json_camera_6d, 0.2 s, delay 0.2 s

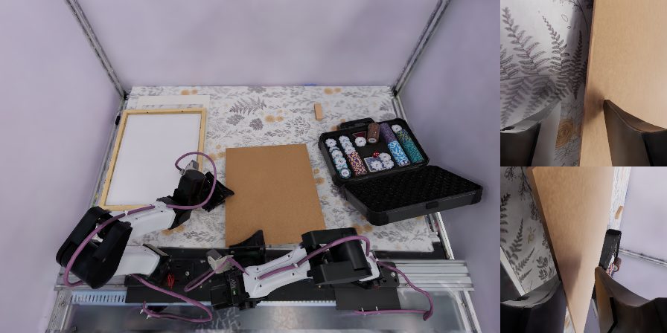R 22 210 893, -7 -58 81, -2 -81 -58, 27. L -83 97 1008, 45 -20 87, 66 -58 -48, 44. Camera 954, -2 -50 -86
{"right": {"position": [0.022, 0.210, 0.893], "rotation": [-0.997, 0.056, -0.051, -0.016, -0.811, -0.585], "gripper": 0.027}, "left": {"position": [-0.083, 0.097, 1.008], "rotation": [-0.597, -0.792, 0.131, 0.662, -0.578, -0.476], "gripper": 0.044}}

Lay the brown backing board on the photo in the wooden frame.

{"right": {"position": [0.022, 0.210, 0.893], "rotation": [-0.997, 0.056, -0.051, -0.016, -0.811, -0.584], "gripper": 0.026}, "left": {"position": [-0.081, 0.094, 1.006], "rotation": [-0.596, -0.792, 0.137, 0.654, -0.577, -0.489], "gripper": 0.044}}
